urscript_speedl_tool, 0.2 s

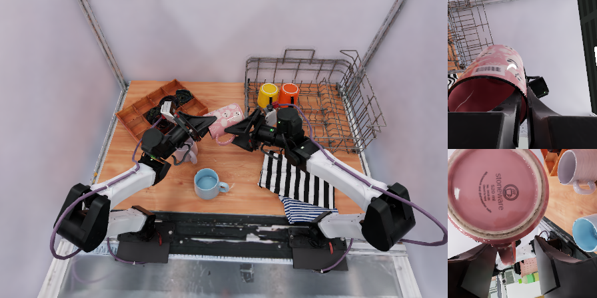R 19 652 453, -85 24 47, 24 97 -6, 48. L -40 608 483, 73 -25 64, -15 -97 -21, 6. Camera 928, -1 85 52, 100 1 0

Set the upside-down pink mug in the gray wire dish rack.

speedl(in_tool([0.000, -0.009, 0.001, 0.04, 0.00, -0.03]), a=5) # right
rq_move(244) # right
speedl(in_tool([0.004, -0.005, 0.000, 0.01, 0.00, 0.00]), a=5) # left
rq_move(255) # left
